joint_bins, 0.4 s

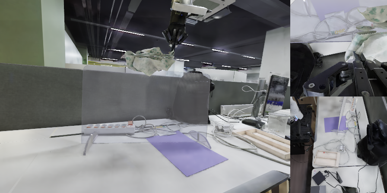R joints 0 -11 -3 -114 -4 122 14, 582 -41 503, 30 -7 -95, 27 96 2, 4. Camera 53 327 330, 91 -40 -12, -39 -92 5

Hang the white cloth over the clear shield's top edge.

128 128 128 128 127 129 128 2
